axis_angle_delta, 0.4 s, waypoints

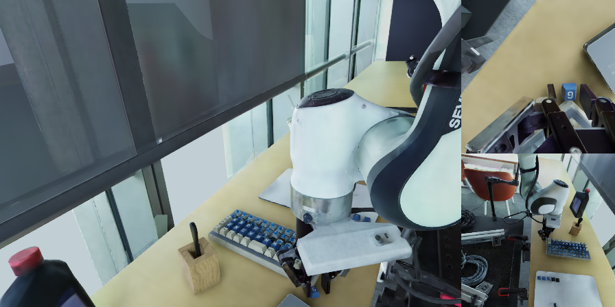R 463 201 17, 0 0 -100, 72 69 0, 32. Camera 352 557 450, 56 -72 -41, -81 -57 -9

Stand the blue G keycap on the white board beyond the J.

position: 0.2 0.1 0.1; gripper: 3.2
